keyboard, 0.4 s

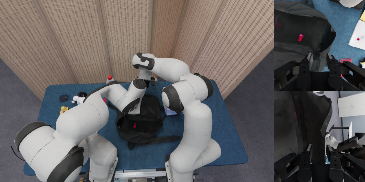R 35 947 524, -18 51 -84, -21 -86 -47, 32. L -48 948 450, -21 98 0, -97 -21 -10, 32. Camera 1160, 1 84 55, 100 -1 0

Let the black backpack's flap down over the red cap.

R> a3 r6 s28 i6 q1 l1 x1 L> a46 r6 w24 q7 l3
